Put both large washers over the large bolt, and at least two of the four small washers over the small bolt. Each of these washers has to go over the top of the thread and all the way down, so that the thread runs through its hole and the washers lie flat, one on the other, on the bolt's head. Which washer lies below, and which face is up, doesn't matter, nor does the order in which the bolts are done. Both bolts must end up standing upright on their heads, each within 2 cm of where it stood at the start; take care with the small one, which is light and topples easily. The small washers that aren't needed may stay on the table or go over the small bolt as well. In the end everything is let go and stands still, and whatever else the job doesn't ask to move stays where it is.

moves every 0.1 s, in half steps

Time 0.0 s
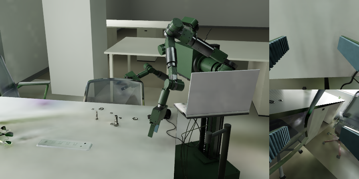C520 R470690790413536466456475586086e589705862 L524692597474596492536517592086e551562661

Re499498504
R497506503501498498500e493494514
R495508509501494496500e487486531
R495510513501492496500e482478549
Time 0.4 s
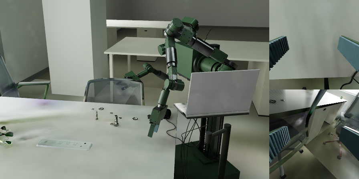C520 R470691790414536464453475585086e587703866 L524692597474596492536517592086e551562661

R493512519503492497500e478470560
R492514523505490493500e469460569
R491510526506490494500e460450581
R489506532505488493500e457436589
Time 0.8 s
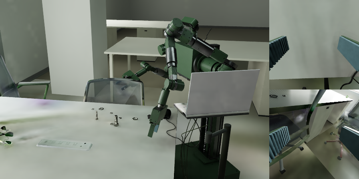C520 R469692794419541458446475580086e581693882 L524692597474596492536517592086e551562661

R488504534506486489500e454422592
R486498538507488488500e446410591
R483490541506488489500e444394590
R483482541507488488500e442380585
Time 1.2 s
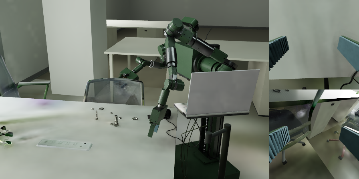C520 R467691802427549452436477573086e570672901 L524692597474596492536517592086e551562661

R482474538507490486500e437372575
R477464534507490488500e435360564
R475456529505492487500e435348551
R475446521505494485500e432344535
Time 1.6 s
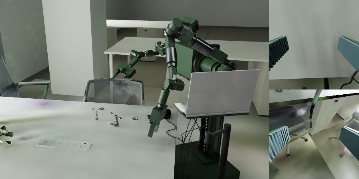C520 R463683808437558449428481567086e556642913 L524692597474596492536517592086e551562661

R474438512505494485500e431338520
R474432501507496488500e433332504
R476428489505498487500e435332487
R476426472503498486500e432332469
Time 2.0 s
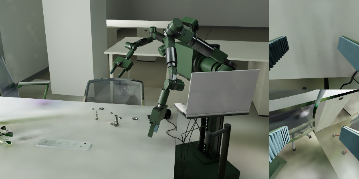C520 R461673806446566448424488564086e543613914 L524692597474596492536517592086e551562661

R472412473506500489500e446338455
R478422456506498489500e449352441
R484430445503500491500e455362431
R488436438503500491500e462374423
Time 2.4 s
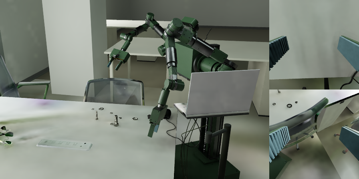C520 R456654795452572450423493564086e532578901 L524692597474596492536517592086e551562661

R492442433501500492500e468388418
R495450430501502492500e472402418
R500456430503502492500e477414417
R503462433502500494500e482426421
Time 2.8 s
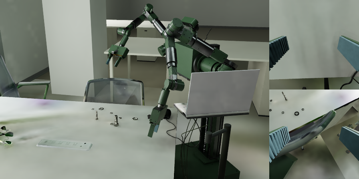C520 R456645782456575450423497564086e526559885 L524692597474596492536517592086e551562661

R503470439502500494500e488438428
R504476446499502496500e491452437
R503482456499502496500e495464449
R500486470e496474463
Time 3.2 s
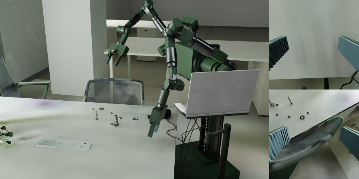C520 R457640770459577451423500564086e524548872 L524692597474596492536517592086e551562661

R498490482e499486480
R498494493e501494492
R496496499
R496496501
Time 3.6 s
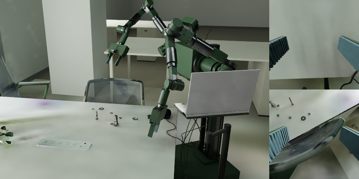C520 R457639768459577451423500564086e523546869 L524692597474596492536517592086e551562661

R496494501
R496494501
R496496501
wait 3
R499500496502498501500e495502496
R496508482506496500500e477502481
R490518462511494498500e453506460
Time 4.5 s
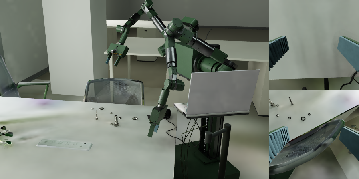C520 R456640765460578452422498563086e519547866 L524692597474596492536517592086e551562661

R487526442516492497500e432512440
R485534424520490499500e415522423
R486540408520488497500e405536410
R489544394517490495500e399552402
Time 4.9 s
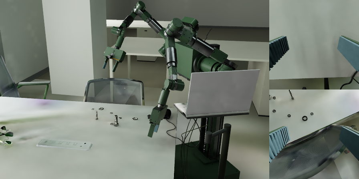C520 R453645751463584460418492557086e504551852 L524692597474596492536517592086e551562661

R491550382514494497500e398570393
R496552380510498495500e405584392
R503550378505502491500e415596395
R508552390502506488500e427606402
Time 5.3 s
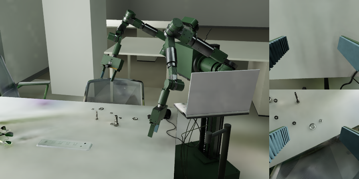C520 R452656723468588466418492556086e483571828 L524692597474596492536517592086e551562661

R512552402500510487500e441608411
R513550417500512487500e456602421
R513542435500512489500e470588436
R509530457499510491500e482566455
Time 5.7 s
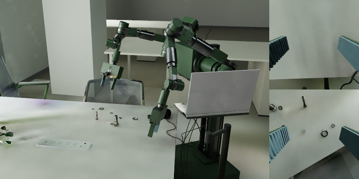C520 R454665707472591468423498563086e474589813 L524692597474596492536517592086e551562661

R507522475500506494500e490540475
R503508492e497514490
hold
hold
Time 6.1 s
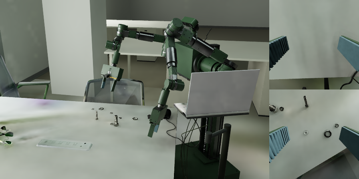C520 R454666705473591469424500565086e473594810 L524692597474596492536517592086e551562661

hold
hold
R492510504500500500465
R487516508500500500465
R474532520500500500481
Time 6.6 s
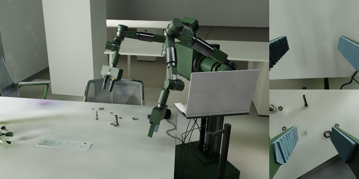C520 R453669705473591469423500564055e473596811 L524692597474596492536517592086e551562661

R460548528500500500495
R452564534
R449572537
R461574531
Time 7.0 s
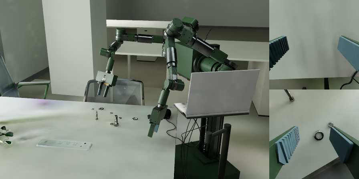C520 R444680711473591469423500564052e471603816 L524692597474596492536517592086e551562661

R473570522
R485564512
R494560506
R500546500
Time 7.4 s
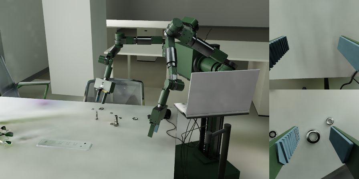C520 R440695715473591469424500565052e470611818 L524692597474596492536517592086e551562661

R503536499
R503524497
R506518496
R503508497
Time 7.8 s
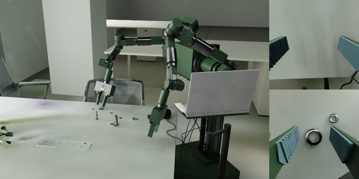C520 R440700714473591469424500565052e470614817 L524692597474596492536517592086e551562661

hold
hold
hold
R500514500
R500526500
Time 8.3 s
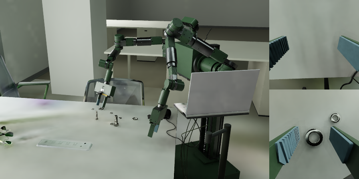C520 R440702714473591469424500565052e470614817 L524692597474596492536517592086e551562661

R502526501
R500518500
R500514500
R500512500
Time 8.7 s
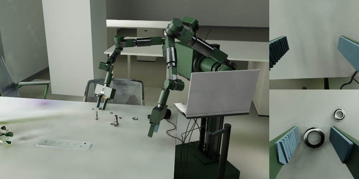C520 R440706714473591469424500565052e470617816 L524692597474596492536517592086e551562661

R500506500
hold
R500502500500500500474
R500502500500500500474
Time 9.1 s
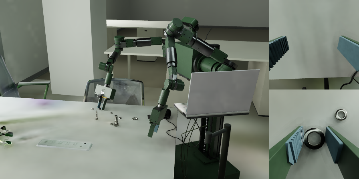C520 R440706714473591468424500565036e470617816 L524692597474596492536517592086e551562661

R500500500500500500488
R500500500500500500490
R500500500500500500490
R500500500500500500490
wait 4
R500486500
R500472500
R501442498
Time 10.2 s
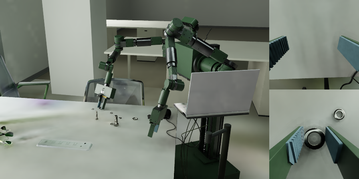C520 R440705714473591469424500565036e470616816 L524692597474596492536517592086e551562661

R502412494
R511408470
R520416450
R533444427
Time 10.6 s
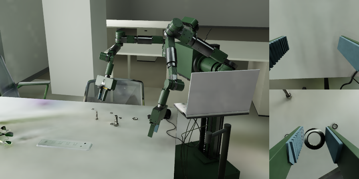C520 R443687709474591469424500565036e471607813 L524692597474596492536517592086e551562661

R541470410
R547488398
R551496393
R554500390
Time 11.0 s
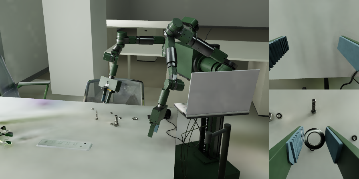C520 R452682685473591469424500565036e475605790 L524692597474596492536517592086e551562661

R556500386
R556500386
R556500386
R548500401
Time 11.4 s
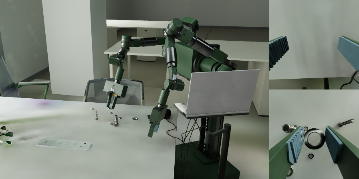C520 R463682662473591469424500565036e485607768 L524692597474596492536517592086e551562661

R543500416
R536504436
R524508456
R515514476
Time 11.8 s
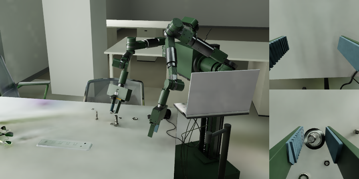C520 R469683650473591469424499565036e494609755 L524692597474596492536517592086e551562661

R507518492
R505518498
R506514496
R505508498
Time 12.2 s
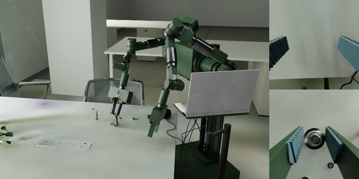C520 R470686649473591469424500565036e495611754 L524692597474596492536517592086e551562661

Re497512501
Re497510501
hold
hold
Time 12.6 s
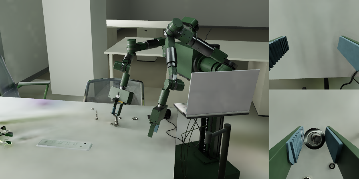C520 R471687648473591468424500565036e495613754 L524692597474596492536517592086e551562661

hold
R494500504
R490500511
R489502513
R490502511
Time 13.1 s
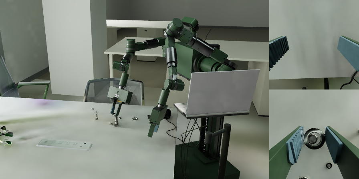C520 R469687650473591469424500565036e493613756 L524692597474596492536517592086e551562661

R495500507
hold
R506502496
R511502493
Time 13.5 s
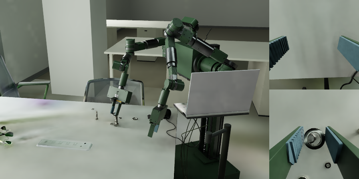C520 R469687651473591469424500565036e493613756 L524692597474596492536517592086e551562661

R508502495
hold
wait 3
R503502499
R504502495
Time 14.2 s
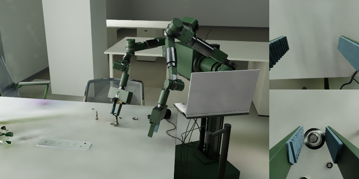C520 R470687650473591469424500565036e493613756 L524692597474596492536517592086e551562661

R503502497
hold
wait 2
R500506500
R500512500
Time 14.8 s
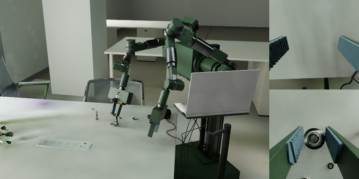C520 R470688650473591469424500565036e494614755 L524692597474596492536517592086e551562661

R500514500
R500514500
R500508500
hold
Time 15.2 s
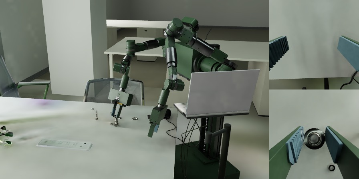C520 R470690650473591469424500565036e494615755 L524692597474596492536517592086e551562661

hold
hold
R501514498
R500530500
R502542501
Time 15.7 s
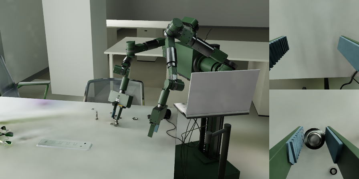C520 R470694650473591469424500565036e494617755 L524692597474596492536517592086e551562661

R502546501
R502536501
R500526500
R500514500500500500516
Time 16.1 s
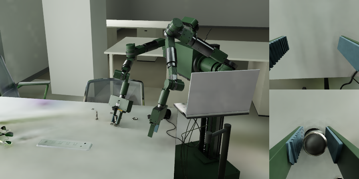C520 R470701650473591469424500565036e494621754 L524692597474596492536517592086e551562661

R502504501500500500516
R500498500500500500507
hold
Re499510502
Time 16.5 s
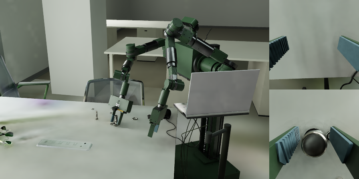C520 R470701650473591469424500565051e494621754 L524692597474596492536517592086e551562661

Re499510502
hold
hold
hold
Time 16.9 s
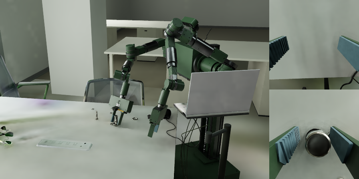C520 R471701649473591469424500565051e494622754 L524692597474596492536517592086e551562661

hold
R500486500
R500472500
R500444500
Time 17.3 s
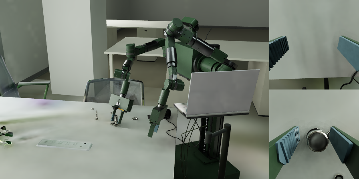C520 R471698650473591469424500565051e494620755 L524692597474596492536517592086e551562661

R500422500
R510428508
R520444516
R547470536
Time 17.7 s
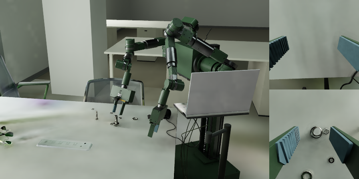C520 R475685652473591469424500565051e491612758 L524692597474596492536517592086e551562661

R569488557
R584500568e465494551
R589504572e471494545
R575518563
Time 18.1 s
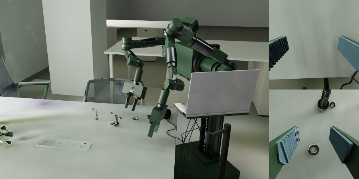C520 R494685666474591468424501565051e485610767 L524692597474596492536517592086e551562661

R560532551
R533546527
R511558510
R505554504
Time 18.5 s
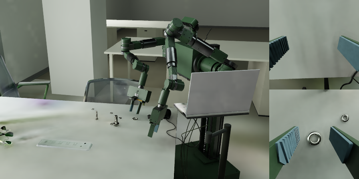C520 R499695672473591469424500565051e484613769 L524692597474596492536517592086e551562661

R502544501
R503530497
R508520496
R505510498
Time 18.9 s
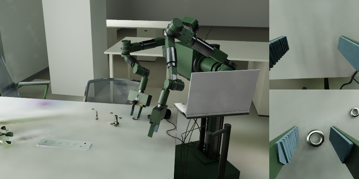C520 R500701672473591469424500565051e484617768 L524692597474596492536517592086e551562661

hold
hold
hold
R497504503
R494508506
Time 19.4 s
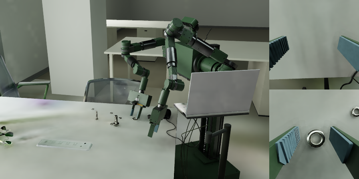C520 R500702672473591469424500565051e484618768 L524692597474596492536517592086e551562661

R493508508
R493506508
R497504503
hold
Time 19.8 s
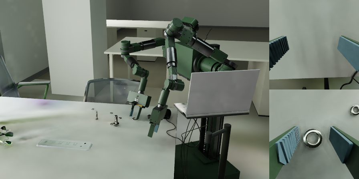C520 R499703673473591469424500565051e483618769 L524692597474596492536517592086e551562661

R503506499
R507510498
R508510496
R503510497
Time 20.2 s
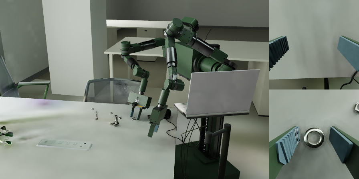C520 R500705673473591469424500565051e484620769 L524692597474596492536517592086e551562661

R501508498
R500508500
R500504500e499514504
Re499510504
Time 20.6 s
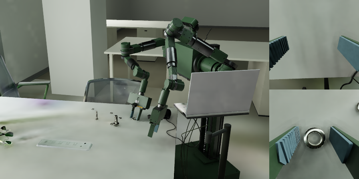C520 R500706673473591469424500565051e484621768 L524692597474596492536517592086e551562661

R502502501499500497474
R500502500500500500474
R500502500500500500488
R502500501500500500490
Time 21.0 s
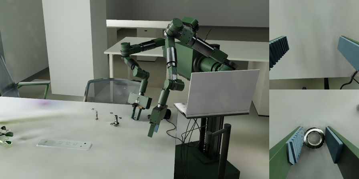C520 R500706672474591468423500564036e484621769 L524692597474596492536517592086e551562661

R499500502500500500490
R500502500500500500490
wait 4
R499488502
R499474502
R498448499
R495422496
R478412484
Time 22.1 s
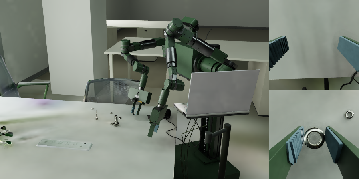C520 R500697673474591469424500564036e483616769 L524692597474596492536517592086e551562661

R463412474
R443436458
R429464449
R422484444
